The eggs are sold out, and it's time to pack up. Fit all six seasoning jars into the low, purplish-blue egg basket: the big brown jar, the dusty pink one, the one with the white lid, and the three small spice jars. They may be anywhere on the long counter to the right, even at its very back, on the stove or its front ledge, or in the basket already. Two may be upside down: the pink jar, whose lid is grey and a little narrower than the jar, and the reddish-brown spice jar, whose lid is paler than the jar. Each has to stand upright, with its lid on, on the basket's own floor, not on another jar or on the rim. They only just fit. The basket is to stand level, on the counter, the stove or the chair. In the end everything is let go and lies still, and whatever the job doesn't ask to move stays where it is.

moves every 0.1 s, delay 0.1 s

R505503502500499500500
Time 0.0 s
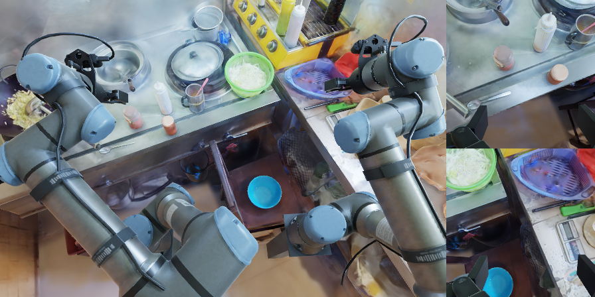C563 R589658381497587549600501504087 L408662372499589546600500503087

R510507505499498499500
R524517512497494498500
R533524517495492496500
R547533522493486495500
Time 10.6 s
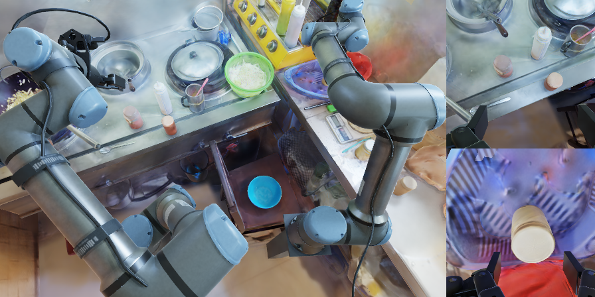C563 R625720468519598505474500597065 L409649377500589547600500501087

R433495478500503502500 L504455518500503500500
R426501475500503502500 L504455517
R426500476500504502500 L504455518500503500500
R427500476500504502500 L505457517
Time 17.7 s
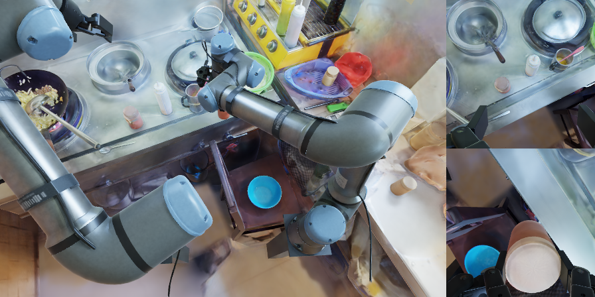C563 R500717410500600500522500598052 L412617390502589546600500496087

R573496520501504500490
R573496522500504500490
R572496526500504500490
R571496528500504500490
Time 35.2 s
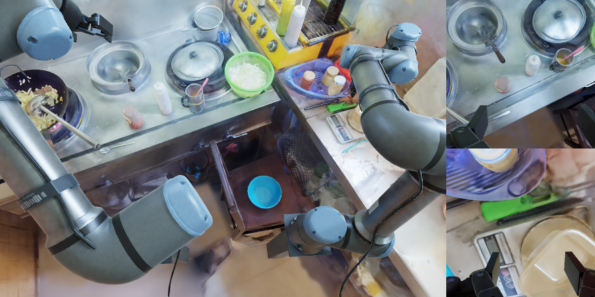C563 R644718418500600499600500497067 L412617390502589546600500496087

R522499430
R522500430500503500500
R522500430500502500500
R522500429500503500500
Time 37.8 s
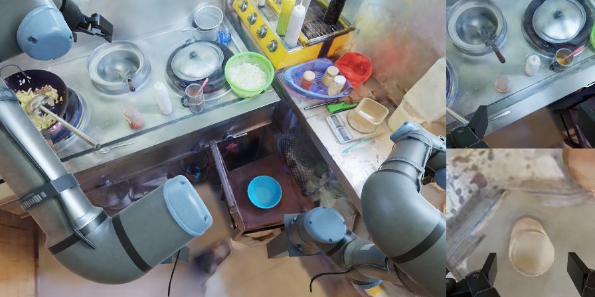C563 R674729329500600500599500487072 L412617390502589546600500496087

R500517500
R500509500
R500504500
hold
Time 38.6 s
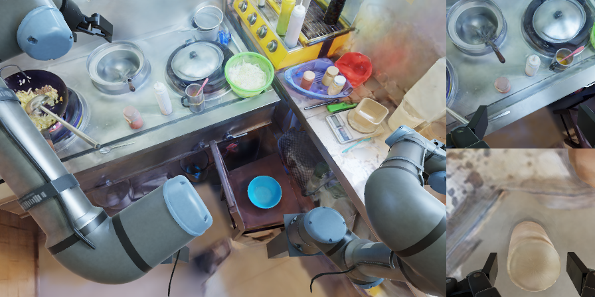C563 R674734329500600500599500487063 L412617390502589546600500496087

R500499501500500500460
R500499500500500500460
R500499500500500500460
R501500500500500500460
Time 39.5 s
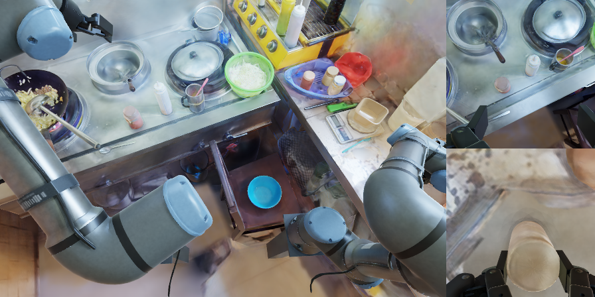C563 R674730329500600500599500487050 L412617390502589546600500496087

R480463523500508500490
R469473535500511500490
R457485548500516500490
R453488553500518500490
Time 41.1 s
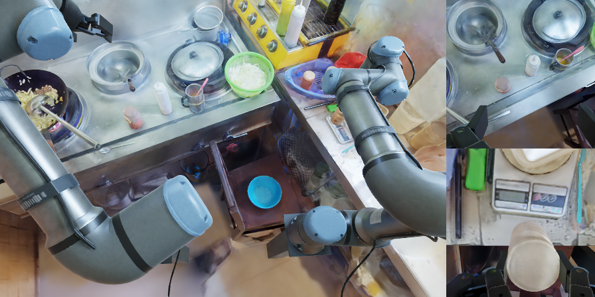C563 R614709403500600500531500405050 L412617390502589546600500496087

R473489569500528500490
R475488569500528500490
R478488570499526500490
R479487570500526500490
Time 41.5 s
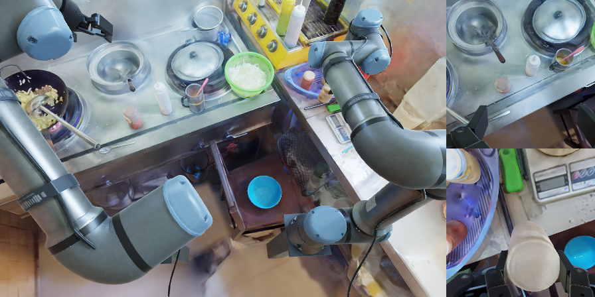C563 R605705425500600500500500400050 L412617390502589546600500496087

R480488571500524500490
R480489571500523500490
R480493572500520500490
R480495572500519500490
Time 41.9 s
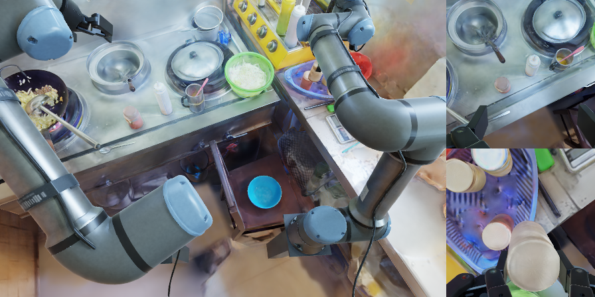C563 R596699454500600501467501406050 L412617390502589546600500496087

R482505562500515500490
R485512552499512500490
R492519529499508500490
R496518514500505500490
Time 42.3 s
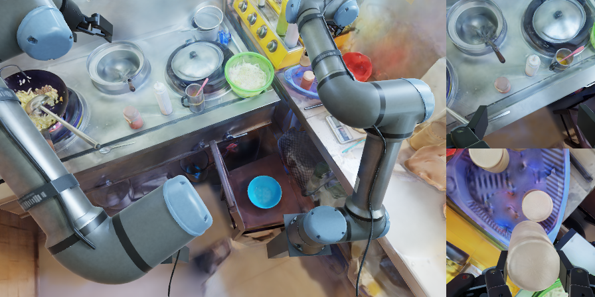C563 R591701472500600500453500412050 L412617390502589546600500496087

R499513501
R499506500
hold
hold
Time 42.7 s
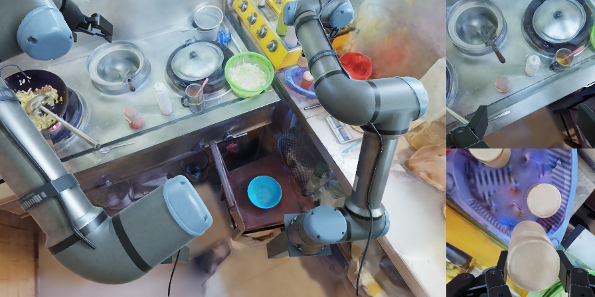C563 R590706474500600501451500413050 L412617390502589546600500496087

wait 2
R499504501
R498509501
R499515501
R499519501
R500521501
R500522500
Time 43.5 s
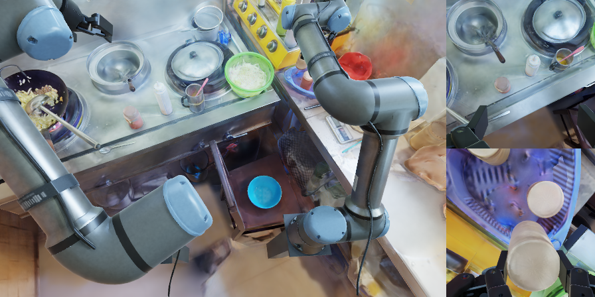C563 R590710475500600501451501413050 L412617390502589546600500496087

R501530499
R501537499
R501541500
R501539500
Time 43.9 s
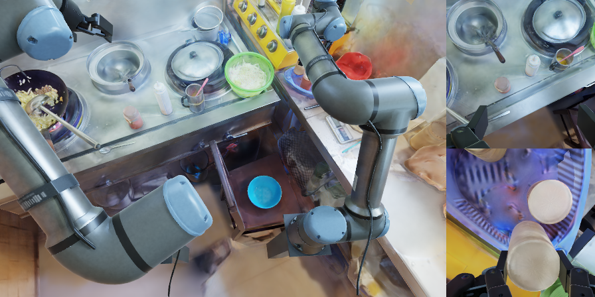C563 R590722474500600501451501413050 L412617390502589546600500496087

R501531500
R501523499
R501514500
R501512500
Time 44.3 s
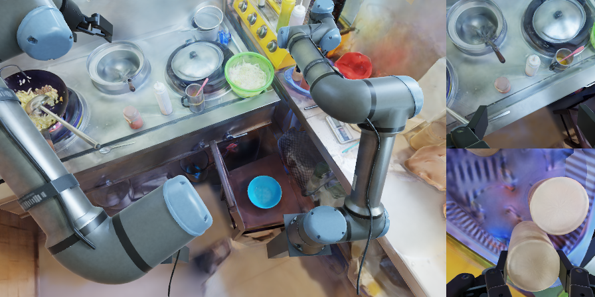C563 R590730474500600501451501413050 L412617390502589546600500496087

R501508500
R501505499
R501502500
R501502500
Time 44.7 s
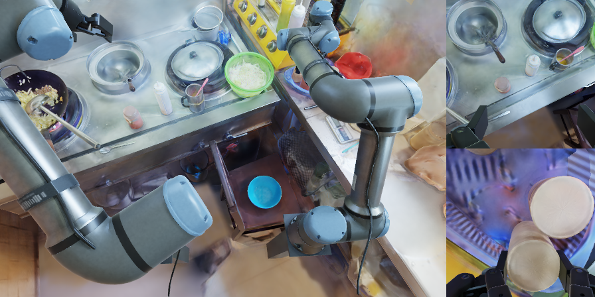C563 R590732474500600501451501413050 L412617390502589546600500496087

R501502500
R501502500
hold
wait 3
R500500500499500500514
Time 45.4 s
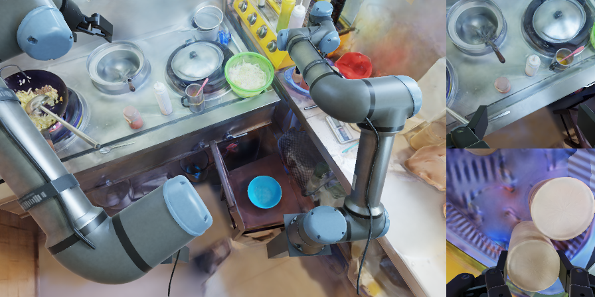C563 R590732474500600501451500413050 L412617390502589546600500496087

hold
hold
hold
R500500500500500500490
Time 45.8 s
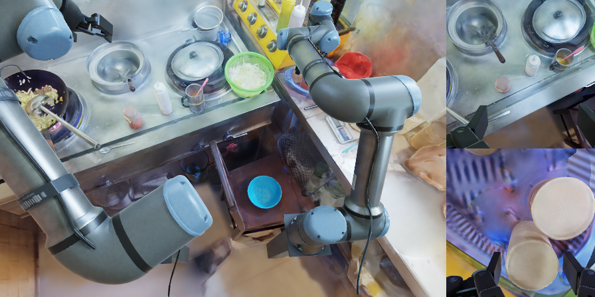C563 R590732475500600500451500413064 L412617390502589546600500496087

R500500499500500500491
R500493500
R500486500500500500506
R496469498501499500506
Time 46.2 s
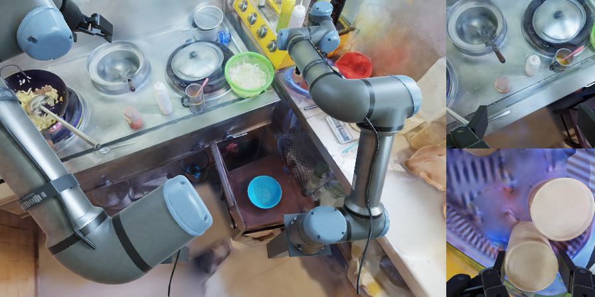C563 R590732474500600500451500413055 L412617390502589546600500496087

R492459496501497499506
R474463487501493499500
R460475481501491498500
R444491470502487498500
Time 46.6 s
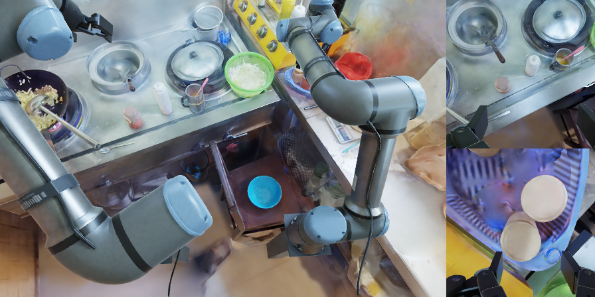C563 R585720471501600500455501411061 L412617390502589546600500496087

R438497468502485497500
R433502465502482497500
R432502465503481496500
R433503465503480496500
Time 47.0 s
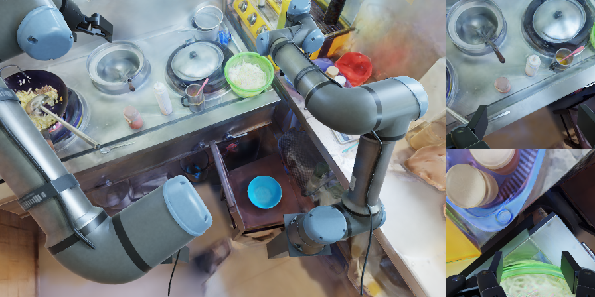C563 R563719459504600503473504404061 L412617390502589546600500496087

R432502465503479496500
R432502465503477496500
R432502464503476495500
R433503465503475495500
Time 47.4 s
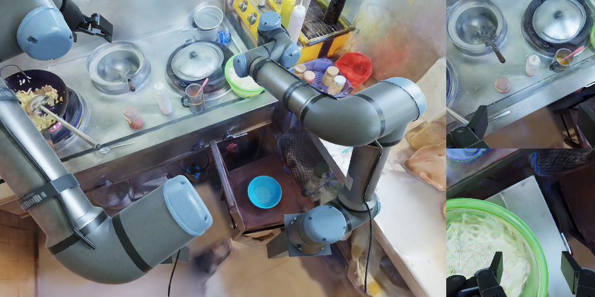C563 R536721444508599510505509401061 L412617390502589546600500496087

R432502467503475495500
R431502469503474496500
R430501471504474495500
R429501473504474495500
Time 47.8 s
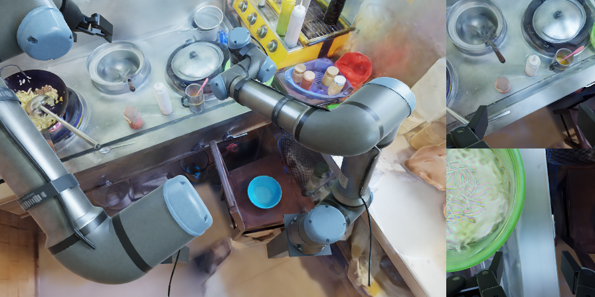C563 R514722434510598515532511406061 L412617390502589546600500496087

R428500474504474495500
R426500478503473495500
R425500480503473495500
R424500483503473495500
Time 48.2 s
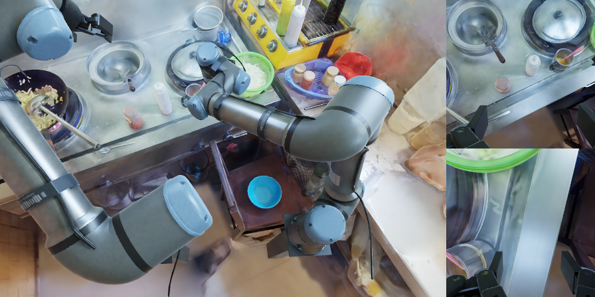C563 R485722423509597524566512426061 L412617390502589546600500496087

R425500484503474495500
R424499488503474495500
R424498490504475495500
R423498491503475495500
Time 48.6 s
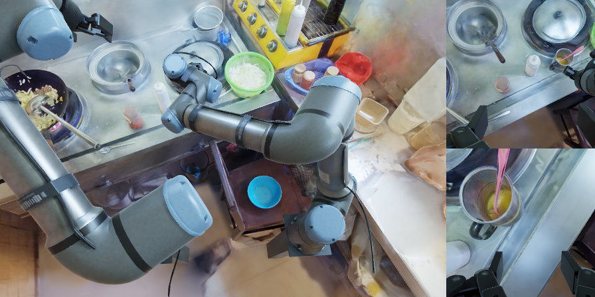C563 R458722418506595530587510451061 L412617390502589546600500496087

R423499491503476495500
R423499491503477496500
R424499491503478496500
R424499492503479496500
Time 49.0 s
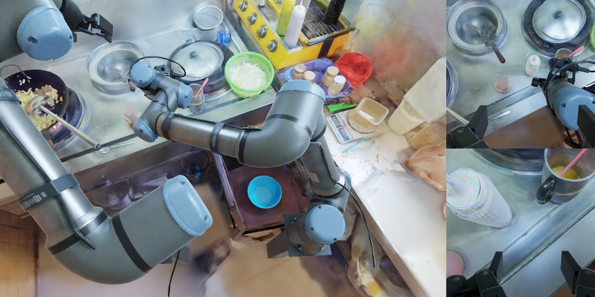C563 R433721414502594535597507476061 L412617390502589546600500496087

R423500492502480496500
R423504493502482496500
R424507494502484497500
R435514498502487497500
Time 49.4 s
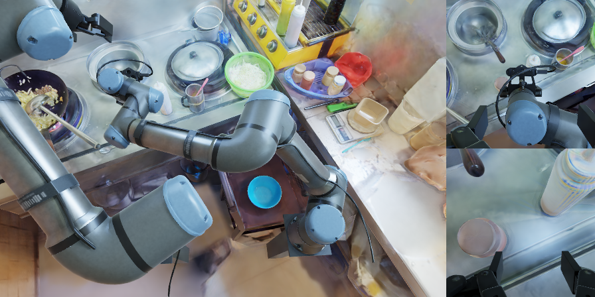C563 R406721411498593537600503500061 L412617390502589546600500496087

R446518501501489498500
R469520505501493498500
R484518506501495499500
R497512504
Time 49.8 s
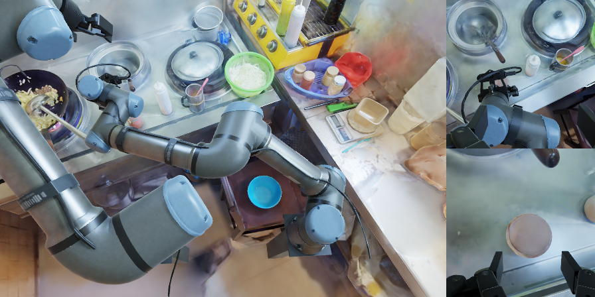C563 R388728412495592539599500513061 L412617390502589546600500496087

R499506502
hold
hold
hold
R500506502499500500518
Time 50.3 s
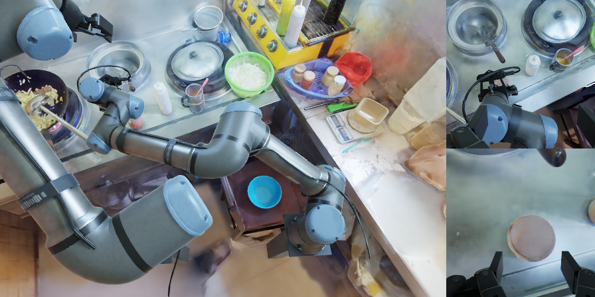C563 R388729412495592539599500514061 L412617390502589546600500496087

R501509505499500500518
R501513507500500500517
R501513509
R501515508
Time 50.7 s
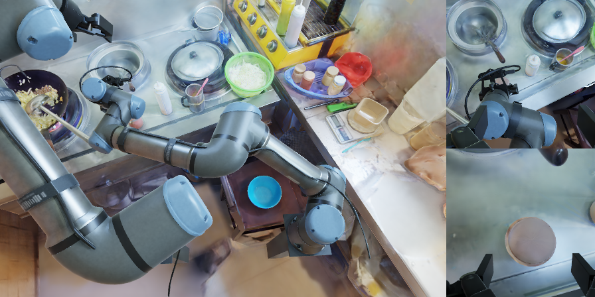C563 R388733414495592539599500514079 L412617390502589546600500496087

R501513507
R500511504
R500511504
R499511504
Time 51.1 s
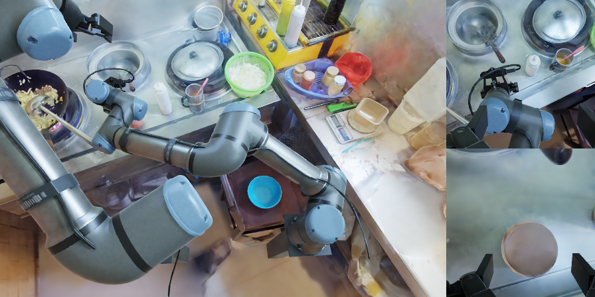C563 R389737416495592539599500514079 L412617390502589546600500496087

R499511505
R499513505
R499514507
R499514506
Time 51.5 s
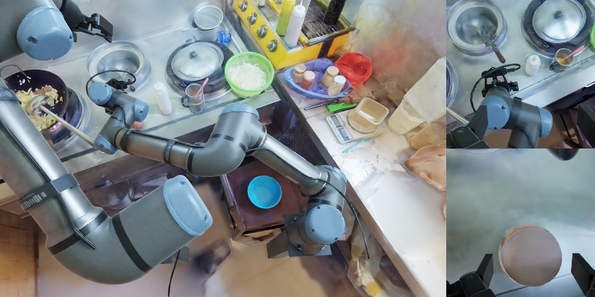C563 R388741418495592539599499514079 L412617390502589546600500496087

R499514506
R498507503
R499503502
hold
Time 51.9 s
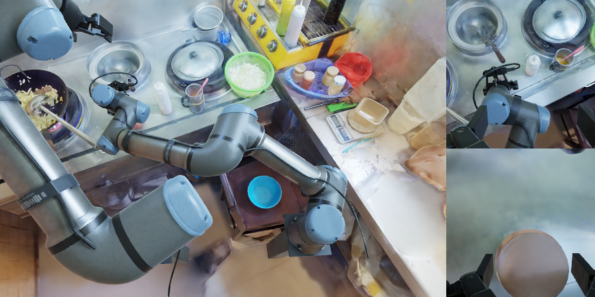C563 R388746420495592539599499514079 L412617390502589546600500496087

hold
R499499500499500500460
R499499500499500500460
R499499500500500500460
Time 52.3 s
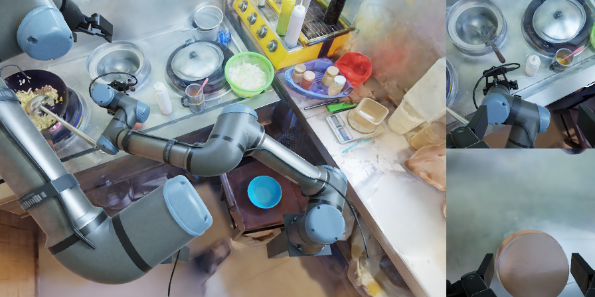C563 R388745420495592538599500514070 L412617390502589546600500496087

R500500500500500500460
R500500500500500500460
R500500499500500500460
hold
